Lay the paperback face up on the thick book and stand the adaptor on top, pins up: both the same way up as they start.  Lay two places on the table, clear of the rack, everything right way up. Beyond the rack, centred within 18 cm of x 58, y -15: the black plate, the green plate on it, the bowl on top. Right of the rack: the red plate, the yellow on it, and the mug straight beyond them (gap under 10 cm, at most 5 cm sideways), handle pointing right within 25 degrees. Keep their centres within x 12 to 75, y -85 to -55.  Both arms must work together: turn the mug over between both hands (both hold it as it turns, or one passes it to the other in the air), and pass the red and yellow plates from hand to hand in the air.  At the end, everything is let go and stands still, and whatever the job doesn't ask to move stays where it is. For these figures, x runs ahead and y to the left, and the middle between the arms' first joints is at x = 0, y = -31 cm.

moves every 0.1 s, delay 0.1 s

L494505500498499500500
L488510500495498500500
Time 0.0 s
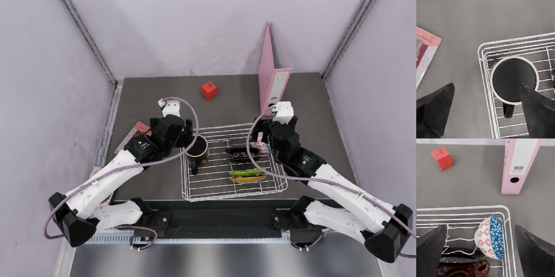C561 R545677363491525596599506508088 L463683356507559581600497493088

L472525500488496500500
L457536499482494500500
L446547497477493500500
L444552494474494499500
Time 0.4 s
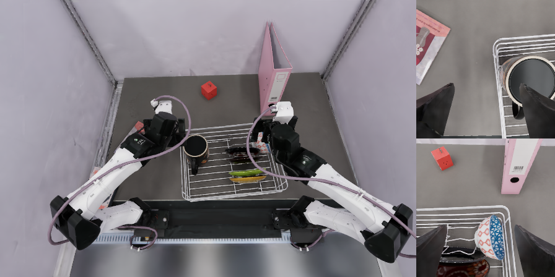C561 R545677363491525596599506508088 L453690358500567574600497502088

L445554493473495498500
L446557493471496497500
L447558492472497496500
L447556492473498495500
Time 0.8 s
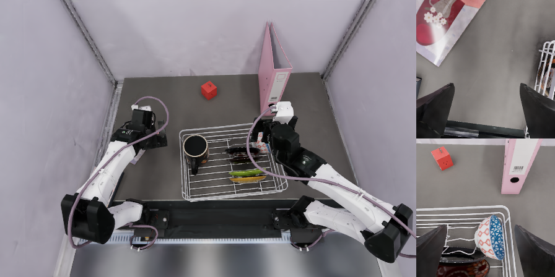C561 R545677363491525596599506508088 L432706358491584553598499518088

L448554492474499494500
L448552493476499494500
L454545496480500494500
L460537502485500495500
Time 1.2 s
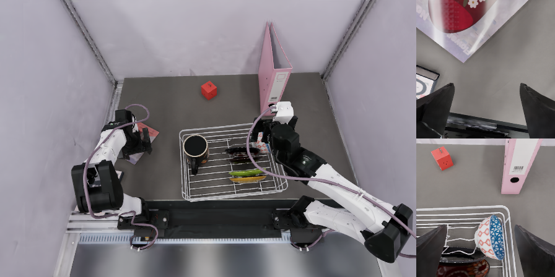C561 R545677363491525596599506508088 L413726354492597524596501528088

L475526509494502497500
L486523512500503498500
L496516511503504499500
L499513509503503499500
